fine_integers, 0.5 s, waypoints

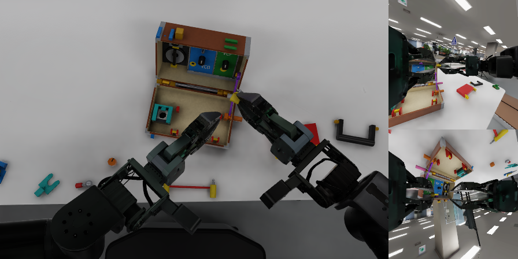R 494 -110 153, 70 69 -18, 26 0 97, 17. L 447 -53 168, 71 -68 -19, -26 0 -97, 23. Camera 303 -1 843, 17 -1 -98, 2 -100 2
49446,-10999,15293,10146,19056,17073,1713,44676,-5287,16799,-10233,19050,-17016,2344

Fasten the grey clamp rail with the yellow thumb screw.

49467,-10883,15378,10127,19041,17104,0,46593,-7157,16168,-10165,19187,-16958,1856
